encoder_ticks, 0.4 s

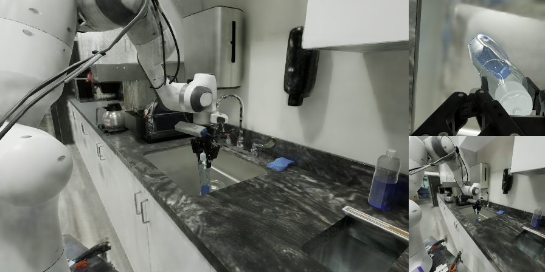R joints 4 22 0 -114 1 137 14, 608 39 51, 0 1 -100, 19 98 1, 45. Camera -101 -449 411, 79 55 -27, 57 -82 0
2093,2302,2043,750,2056,3606,2203,45

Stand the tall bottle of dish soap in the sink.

2092,2311,2043,748,2057,3621,2202,6
